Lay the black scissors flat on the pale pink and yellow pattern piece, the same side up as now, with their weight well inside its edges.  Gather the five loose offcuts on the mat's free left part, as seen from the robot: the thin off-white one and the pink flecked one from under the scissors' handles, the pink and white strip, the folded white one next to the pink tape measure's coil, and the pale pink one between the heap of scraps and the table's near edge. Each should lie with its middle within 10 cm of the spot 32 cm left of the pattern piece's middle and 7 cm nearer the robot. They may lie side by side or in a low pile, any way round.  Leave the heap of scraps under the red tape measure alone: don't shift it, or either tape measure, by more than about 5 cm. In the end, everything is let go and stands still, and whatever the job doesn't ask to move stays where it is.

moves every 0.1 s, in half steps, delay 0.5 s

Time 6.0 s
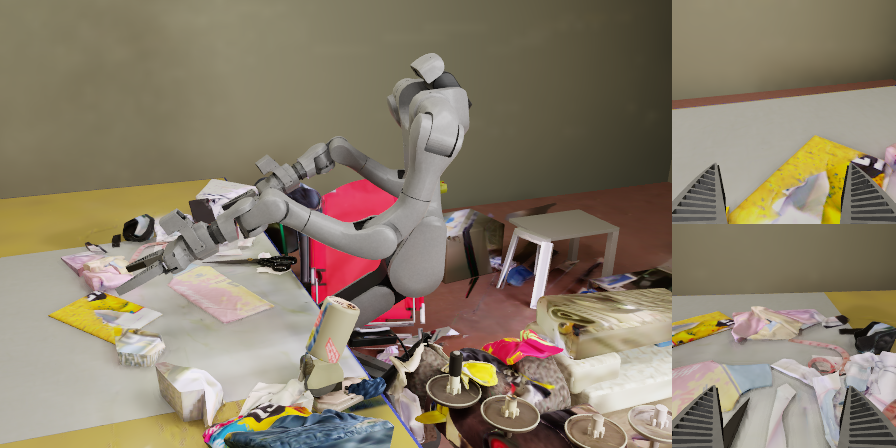C520 R415670736416545468465502594119e563658757 L368672616411543488487501599118e525649623 E500536

B506504499
hold
hold
hold
hold
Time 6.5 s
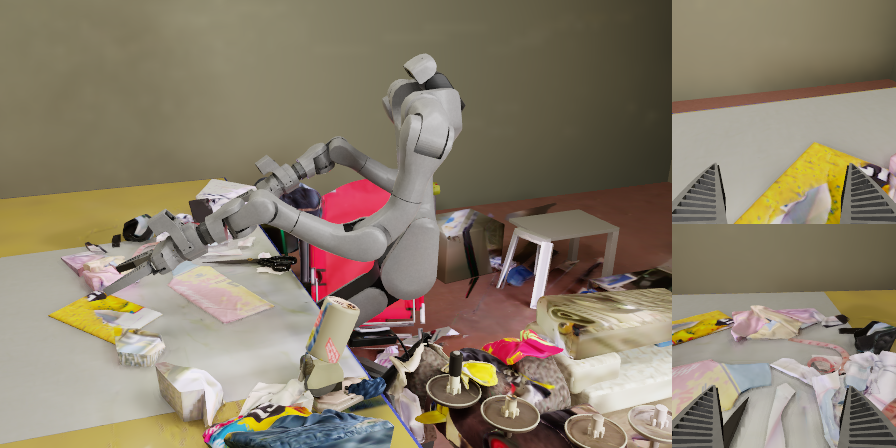C520 R414670735416545468465502594119e563657756 L362672616411543490489501599118e520649620 E500536

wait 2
R517510487500506498490
R534522475502512494490
R560542457503520490474
R574552448505526486479
R583558442503526484470
R580558448503526484480
